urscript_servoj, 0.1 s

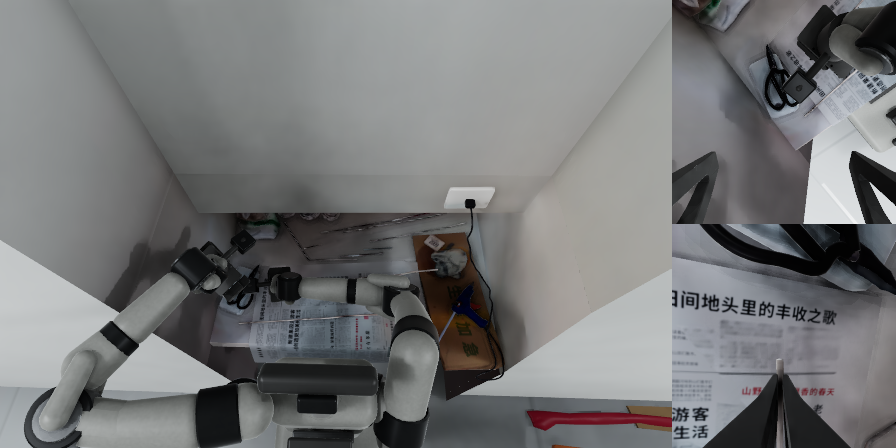R joints -41 1 -79 -96 -2 67 -31, 346 181 52, 16 28 -95, 97 15 21, 3. L joints -103 93 -81 -138 74 71 -13, 277 253 344, 31 0 -95, -63 -75 -21, 89. Camera -90 -43 1241, 50 3 -87, 3 -100 -2
servoj([-0.7175, 0.0145, -1.3808, -1.6737, -0.0365, 1.1778, -0.5467]) # right
rq_move(245) # right
servoj([-1.7964, 1.6286, -1.4196, -2.4024, 1.2960, 1.2320, -0.2288]) # left
rq_move(3) # left

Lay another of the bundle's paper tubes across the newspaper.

servoj([-0.5750, -0.0924, -1.4367, -1.7133, -0.0418, 1.3438, -0.4185]) # right
rq_move(253) # right
